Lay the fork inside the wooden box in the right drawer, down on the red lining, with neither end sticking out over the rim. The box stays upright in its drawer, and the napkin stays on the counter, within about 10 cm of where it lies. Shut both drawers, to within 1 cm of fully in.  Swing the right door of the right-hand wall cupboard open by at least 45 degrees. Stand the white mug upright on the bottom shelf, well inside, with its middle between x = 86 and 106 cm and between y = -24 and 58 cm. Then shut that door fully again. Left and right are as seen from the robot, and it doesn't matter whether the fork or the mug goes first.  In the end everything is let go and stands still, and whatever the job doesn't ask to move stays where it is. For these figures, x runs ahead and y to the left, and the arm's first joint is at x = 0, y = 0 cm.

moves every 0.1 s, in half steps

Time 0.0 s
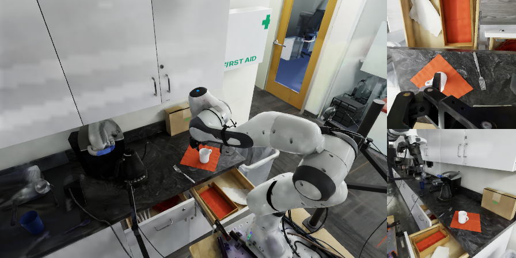C538 R514689456513597519413520455088e590617358

R487480527505498507500
R471460553513496512500
R460440580518496516500
R456428595520494519500
R455424603522494517500
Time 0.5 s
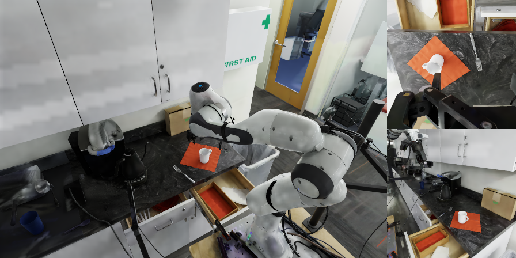C538 R508682465503596527412516455088e589616359

R454424607522494517500
R454424607522492515500
R454424607520492515500
R454424607520492515500
R454424607522492517500
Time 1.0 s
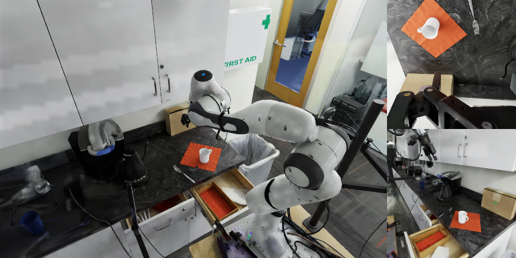C538 R499669481490591540411510455088e585614365

R454424609522492517500
R454424607522492515500
R454424607522492515500
R452422607524492515500
R452422609524492515500
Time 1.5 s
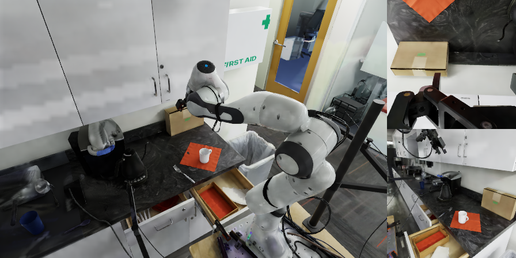C538 R490656498477583551412505453088e581611373

R454424609524494515500
R454424609522494515500
R454424609522494515500
R452422609524492515500
R452422609524492515500
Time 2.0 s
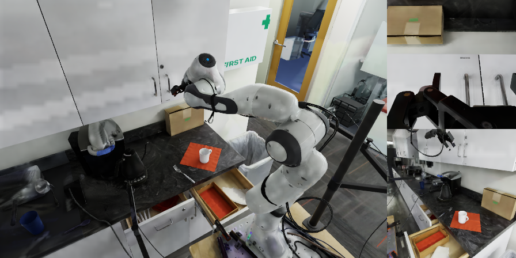C538 R482644514466572561413500451088e577610383

R452424607524492515500
R452426605523494513500
R466444580517496508500
R479464554512496503500
R492478533508498499500
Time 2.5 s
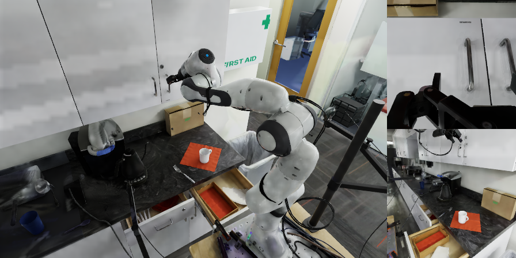C538 R475635527459563566414497449088e573610393

R499484520506498497500
R502484514506498497500
R502486514506498497500
R502490512
R503494510
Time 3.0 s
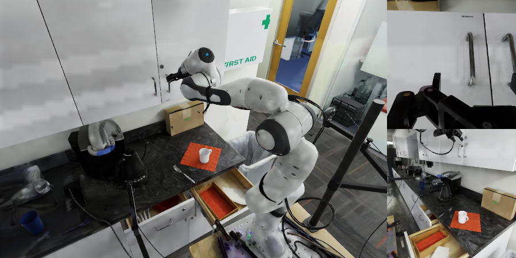C538 R475633529459562567414499448088e573610394

R501498508
hold
hold
hold
hold
hold
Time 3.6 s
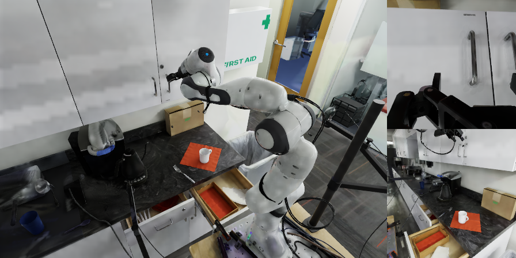C538 R475633530459561567415500448088e572610395

R486520514498500500460
R472540533498500500460
R457556549496500499460
R449562556496500499470
R447556554496502501480
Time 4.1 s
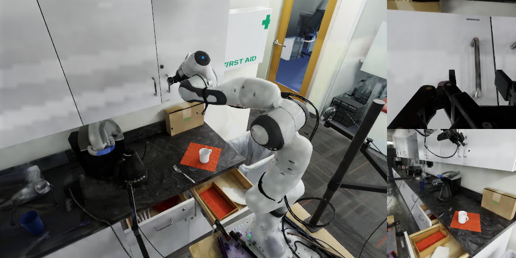C538 R471641536460563567415502447050e569611401

R452542544496502503489
R459530535495504505500
R466520526495504505500
R471514519496504503500
R476508511498504504500
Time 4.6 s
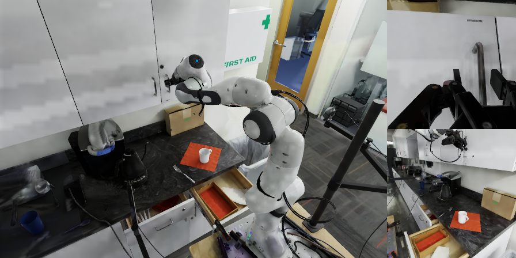C538 R466647542460564566415502447044e566614410

R479508507498504504500
R481508506496504503500
R481510506495504505500
R481512506496504503500
R481512506496504503500
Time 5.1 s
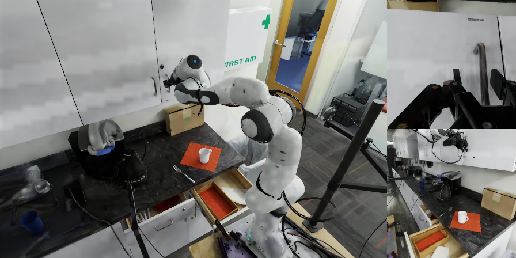C538 R464649545460564566415502447044e564615413

R482510502498502504500
R484504498498502504500
R487502494498502504500
R489498495498504504500
R489498493498504504500
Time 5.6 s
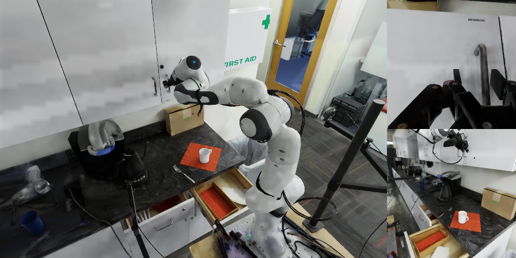C538 R464650546461564566415502447044e564615414

R489500493498504504500
R491502493
R495502495
hold
hold
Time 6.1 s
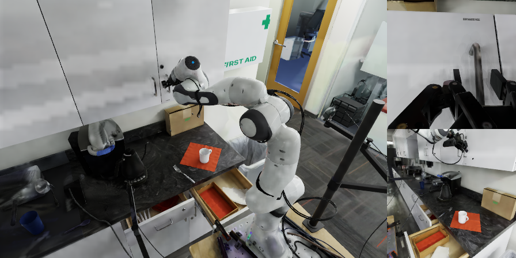C538 R462650545460564566414500448044e564615414

R500500500498500500460
R500500500498500500460
R500500500498500500460
R502502498498500500470
R502502498498500500480
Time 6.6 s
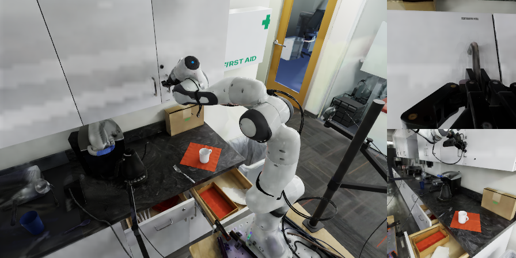C538 R462650545460564566415500448011e563615414

R506502501498500500490
R506502501498500500489
R506502501498500500489
R506502501
R506502501
R506502501
R506502501
R523502477500496500490
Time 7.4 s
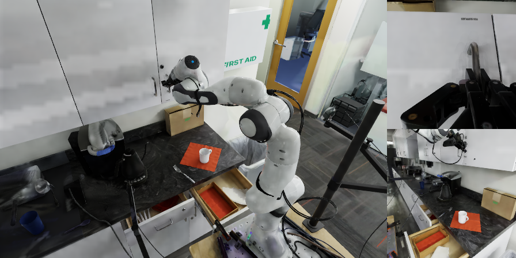C538 R462650545460565565414499448011e564615413

R542502453502494498490
R559502433502492498490
R575502415504490499490
R587502406504490499490
R595502403504492499490
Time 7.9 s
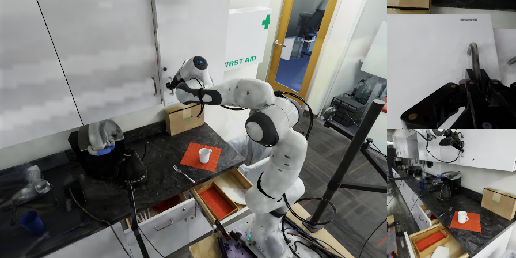C538 R468650536455566561418498442011e568612404

R601502404506494499490
R604500408506494499490
R604500412508492499490
R607500419508492499490
R609500423508492501490
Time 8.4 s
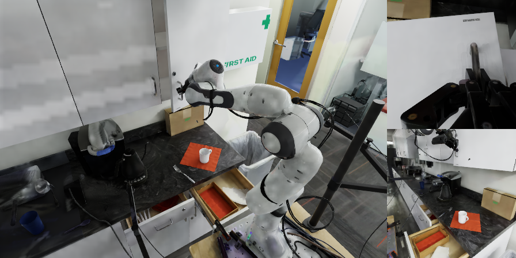C538 R482650522452566558422498437011e577610388

R608500427506492501490
R612500432506492501490
R615500434506492501490
R615500438506494501490
R618500442506494501490
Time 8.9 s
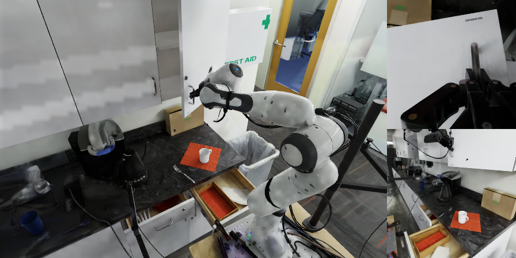C538 R498650511448566555426498433011e589612375

R617500448506494501490
R617500452506492501490
R616500458506492501490
R618500463506492501490
R615500466506492503490
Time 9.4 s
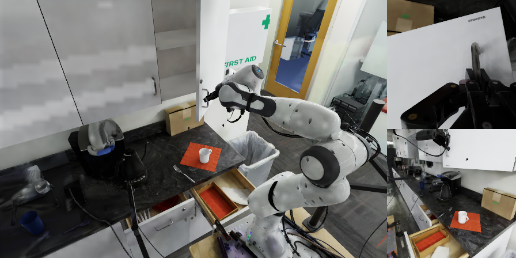C538 R516650503446566551431499428011e601617364

R614500472506492503490
R614500476506492503490
R611500480506492503490
R611500486506494501490
R608500490506494501490
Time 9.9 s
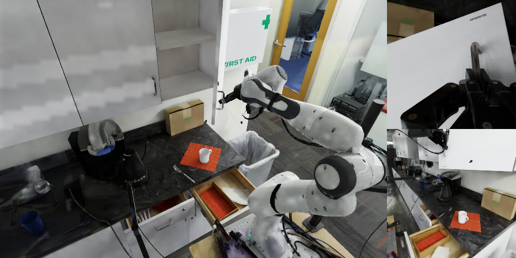C538 R535649499441565547436497423011e610623357

R604500491506494499490
R583500494506498497490
R573500497506498497490
R563500498504500497490
R557502499505500495490
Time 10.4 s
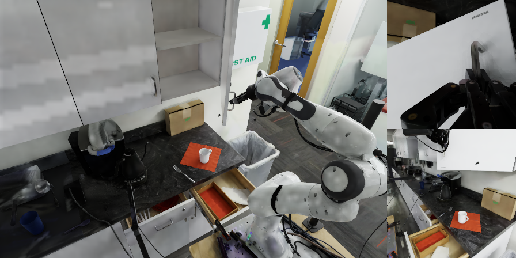C538 R547649499438563546439497421011e614626354

R553502499503500494490
R549502498503500494490
R545502498503500494490
R541502497503500494490
R539502497503500494490
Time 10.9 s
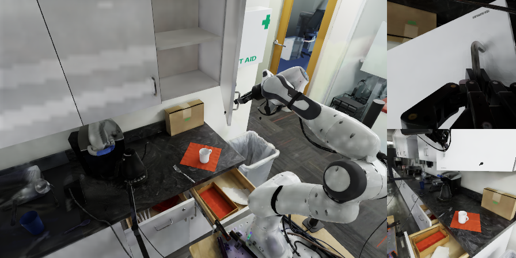C538 R552649499437563545440497420011e616627353

R539502497503500492490
R537502497503500492490
R531502496503502492490
R527502495503502494490
R523502497503502494490
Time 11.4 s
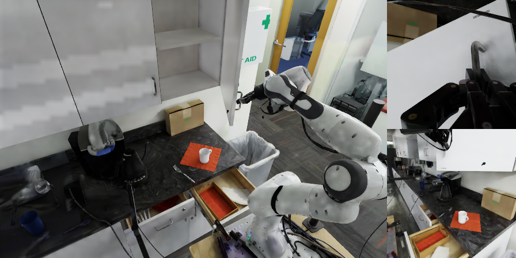C538 R555649499436563544441497419011e616628353

R521502497503502494490
R521502497503502494490
R521502497503502494490
R517502496501502494490
R511502495
R505502495
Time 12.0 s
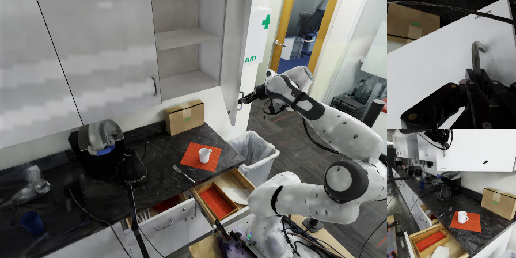C538 R557649499438564545441499419011e617628353

R503502494
R503502494
R531504480497506494540
R559506467493508489540
R582508456490512487540
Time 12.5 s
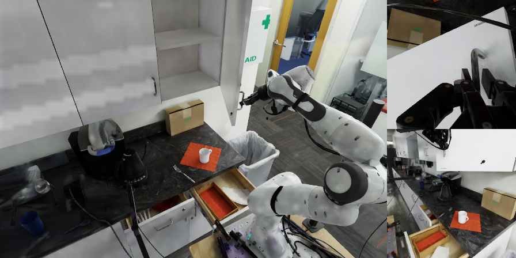C538 R562651497440567545440500420026e616629350

R556512441490518487540
R521520428488524484540
R490528418488526482540
R462538421490526481539
R447542425492526483530
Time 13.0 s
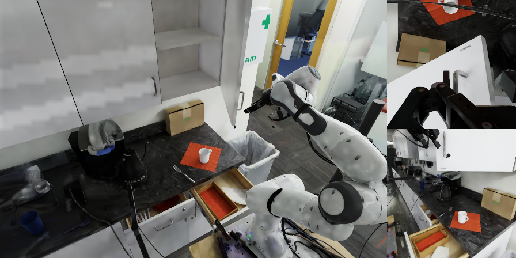C538 R565653483452575545432500427072e609635338

R438544430494526485520
R436544433495526489511
R436544435497526490500
R437544438497526492500
R433546443499524494500
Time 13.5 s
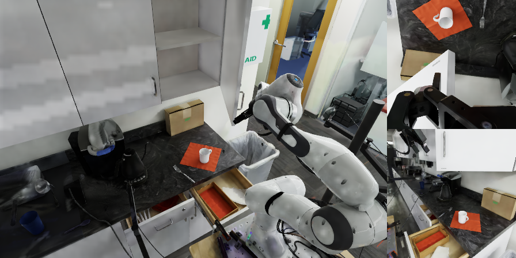C538 R553659470463581547424503435088e603642328

R430548451498524498500
R425550456498522500500
R421556472498520504500
R417560485499516508500
R413562499499516510500
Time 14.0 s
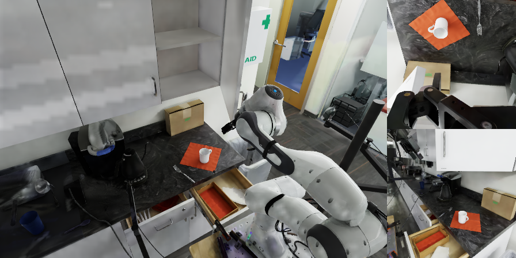C538 R540668463471583548418504443088e600647324

R413564515500512514500
R410566527502508516500
R411568537502506518500
R409570547499504520500
R411570551497502520500
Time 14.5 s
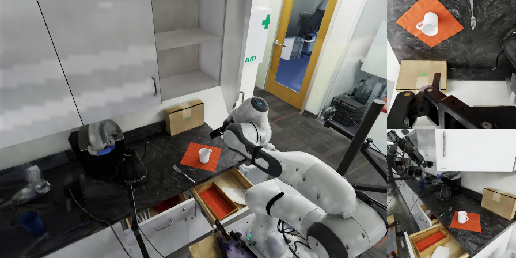C538 R527678466467580550416498446088e600642327

R413570553497500522500
R412570555497500522500
R412570555497498520500e480394612
R412570555498498518500e474396626
R416572556498498516500
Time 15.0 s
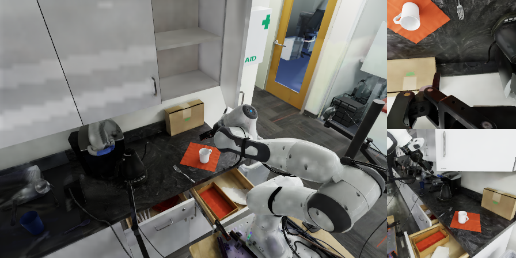C538 R514689475457576548417488445088e599628343

R418574556498498514500
R420574556496498514500
R426576561497500512500
R433580566497502510500
R439584567499506506500
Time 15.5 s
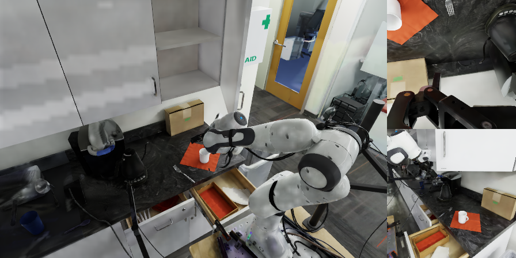C538 R503701482451574546419480445088e595615367

R453592569500510500500
R465596568501516496500
R475598569501518494500
R491598569503522490500
R503598569506526487500
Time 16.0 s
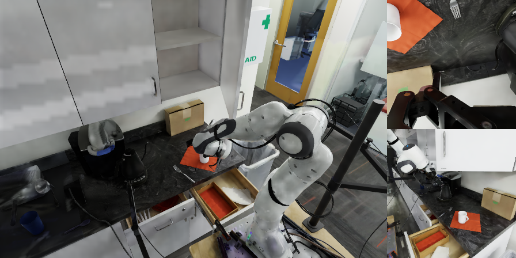C538 R498717492455575548415480452088e583610391

R514594568508530485500
R520592567508532485500
R526590564508536487500
R530588564508536487500
R534586563507536489500
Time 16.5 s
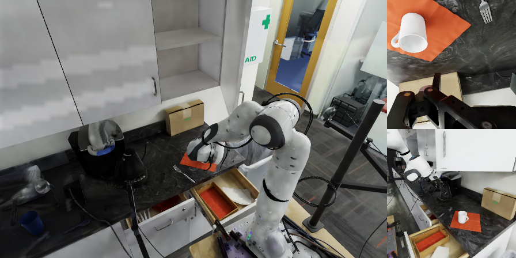C538 R503732501470578555406488467088e566612404

R536584563507538489500
R538584563509538489500
R540582566509538489500
R540582568511538489500
R540582568511538489500
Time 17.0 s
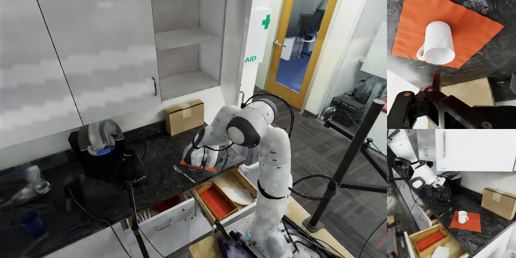C538 R511747511486579560401494486088e550620413

R530560552511528491500e405560530
R526554548511526493500e412560525
R523546541511524495500
R520542537511522495500
R520538535511520495500
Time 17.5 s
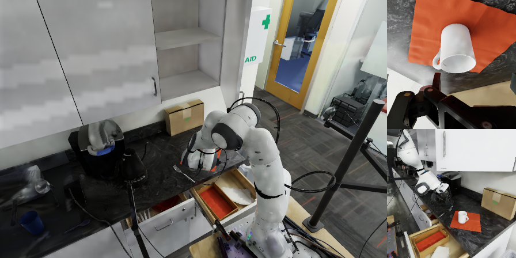C538 R515756519497578562400497499088e538628419

R518534531511518495500
R515528524511516495500
R514520520510514497500
R512516516510512497500
R510514515509512495500e453534486
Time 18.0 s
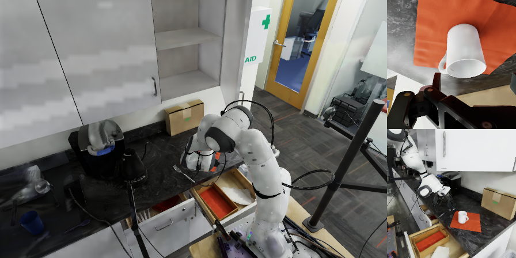C538 R517761522501578563400498505088e532633421

R512514514509510495500e450534482
R510516513507510495500
R505516509506508497500
R501512506504506497500
R501508504504504499500
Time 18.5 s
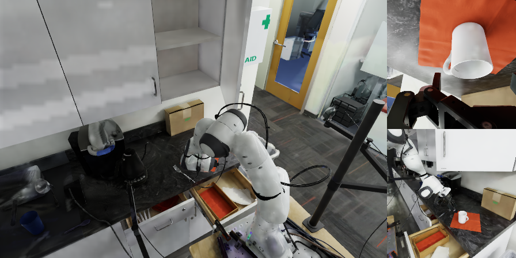C538 R518763524505577564400500508088e527637419

R502504502
hold
hold
hold
hold
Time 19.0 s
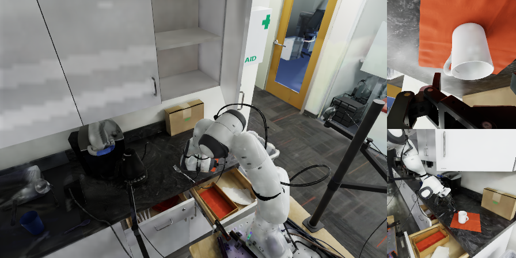C538 R518764524506577564400499510088e527637419

hold
hold
R502496502
hold
hold
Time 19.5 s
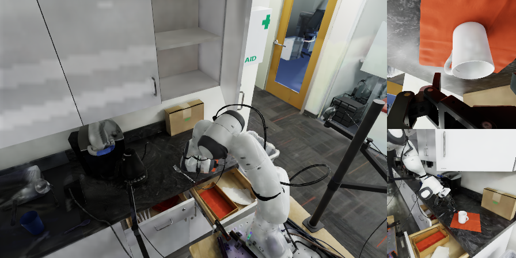C538 R519763525506576565400500510088e525639419

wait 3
R500524516
R499546536500502500500
R500560546e478556548
R501570553
R500572550500502500500
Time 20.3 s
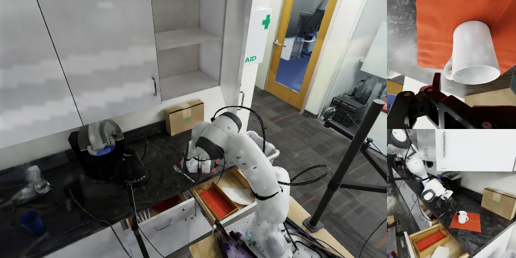C538 R519769530507575565401500511088e523644423

R498566544
R495556538500502500500
R494546531
R491536525
R493532521
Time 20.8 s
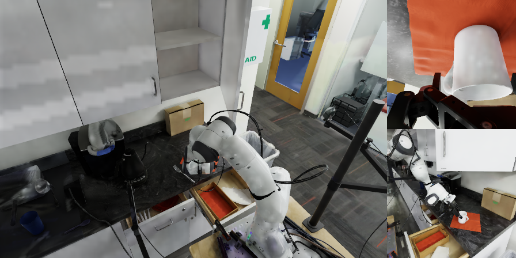C538 R519777535509575566401501513088e520652428

R494528517
R496528516
R496528516496500503500
R496528516
R497524512
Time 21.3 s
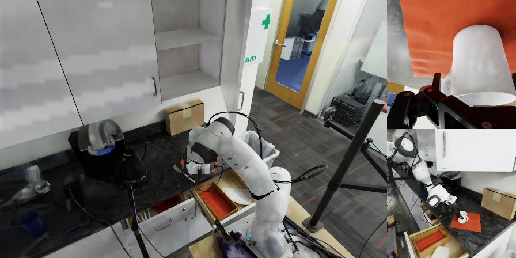C538 R519779538510574566401501513088e519655430

R495522507
R496518503e501508508
R496516499e501504506
R500514500
R505514495
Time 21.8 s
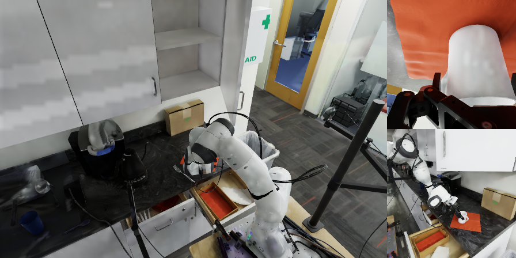C538 R518781539508574566401500513088e519656430

R505510495
R505506495
R504502497
R504500499
hold
